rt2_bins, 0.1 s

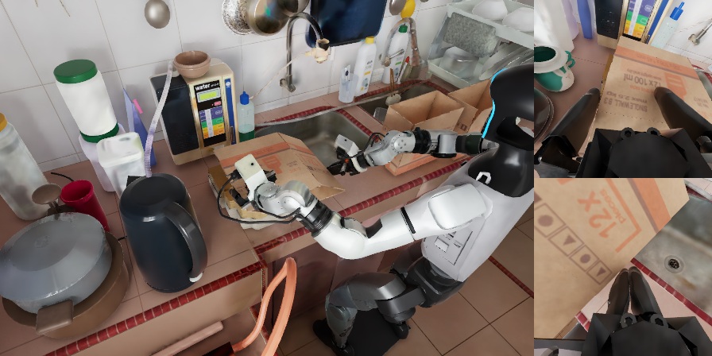R 361 59 70, 67 38 -64, 50 -86 2, 0. L 389 328 149, 85 -16 -50, -5 -97 23, 76. Camera -125 648 747, 58 -43 -69, -59 -81 0

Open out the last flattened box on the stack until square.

0 128 130 131 136 118 142 255 126 121 137 129 126 122 1
